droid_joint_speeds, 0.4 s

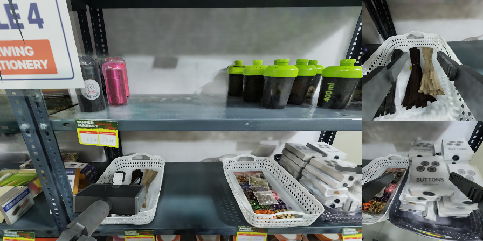R joints 150 -64 -39 -99 30 125 -39, 572 -565 190, 86 21 -47, 19 -98 -9, 91. L joints -101 -109 154 -129 56 98 -27, 582 184 133, 93 -3 -36, -3 -100 0, 47. Torso joints 521. Base. Camera 129 0 516, 94 0 -33, 0 -100 -1

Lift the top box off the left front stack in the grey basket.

[0.03, 0.05, 0.07, 0.16, -0.01, -0.03, -0.12, 0.00, 0.00, 0.00, 0.00, 0.00, 0.00, 0.00, 0.00, 0.48, 0.000, 0.000, 0.000, 0.000]
